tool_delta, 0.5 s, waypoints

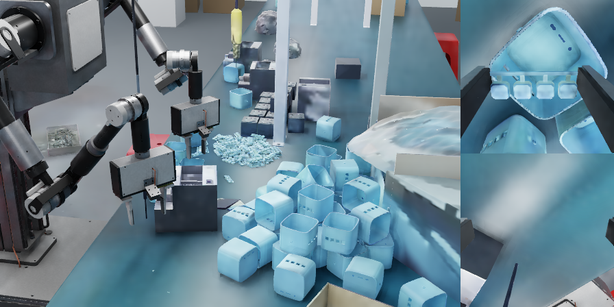R -206 769 1348, 2 100 2, -82 3 -58, 82. L -104 778 1748, -1 100 -1, -75 -1 -66, 50. Camera 881, 0 41 91, 100 0 0

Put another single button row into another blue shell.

R500500500500500500500 L494512500500500509496
